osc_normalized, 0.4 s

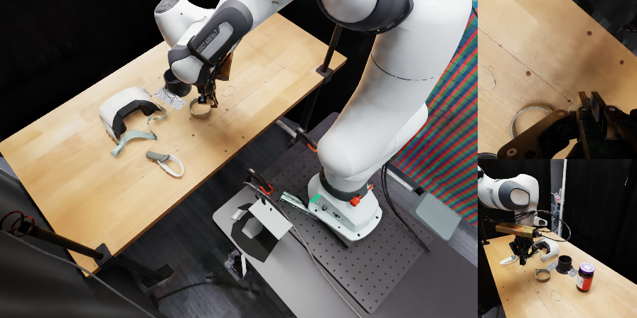R 427 112 138, -17 -13 -98, -69 72 3, 9. Camera -88 427 913, 36 -29 -89, -64 -77 -1

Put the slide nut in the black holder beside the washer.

[0.287, 0.015, 0.024, 0.068, -0.061, 0.027, 1.00]
